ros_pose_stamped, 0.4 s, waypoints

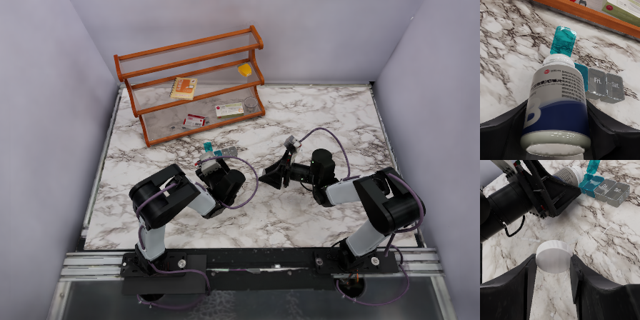R 270 -50 102, 33 93 -15, 84 -36 -42, 39. L 336 124 39, 92 31 -24, 37 -88 31, 49. Camera -155 47 962, 49 -2 -87, -1 -100 1
right_pose: {position: {x: 0.2704, y: -0.0500, z: 0.1019}, orientation: {x: -0.697, y: -0.294, z: -0.439, w: 0.484}}
right_gripper: {position: 0.0386}
left_pose: {position: {x: 0.3365, y: 0.1236, z: 0.0392}, orientation: {x: -0.746, y: -0.248, z: -0.618, w: 0.000}}
left_gripper: {position: 0.0493}

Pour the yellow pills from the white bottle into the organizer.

right_pose: {position: {x: 0.2703, y: -0.0501, z: 0.1016}, orientation: {x: -0.697, y: -0.294, z: -0.439, w: 0.484}}
right_gripper: {position: 0.0246}
left_pose: {position: {x: 0.3343, y: 0.1209, z: 0.0398}, orientation: {x: -0.786, y: -0.258, z: -0.561, w: -0.009}}
left_gripper: {position: 0.0353}
